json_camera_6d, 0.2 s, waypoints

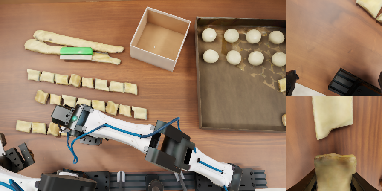R -166 133 875, -1 29 96, 15 -95 28, 37. L -402 211 766, -8 13 99, 86 -50 13, 94. Camera 919, -1 -29 -96
{"right": {"position": [-0.166, 0.133, 0.875], "rotation": [-0.989, -0.147, 0.032, 0.150, -0.947, 0.284], "gripper": 0.037}, "left": {"position": [-0.402, 0.211, 0.766], "rotation": [-0.507, -0.859, 0.071, 0.858, -0.495, 0.133], "gripper": 0.094}}

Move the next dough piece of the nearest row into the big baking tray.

{"right": {"position": [-0.169, 0.127, 0.863], "rotation": [-0.988, -0.154, 0.007, 0.150, -0.949, 0.278], "gripper": 0.035}, "left": {"position": [-0.401, 0.210, 0.766], "rotation": [-0.507, -0.859, 0.071, 0.859, -0.495, 0.133], "gripper": 0.094}}
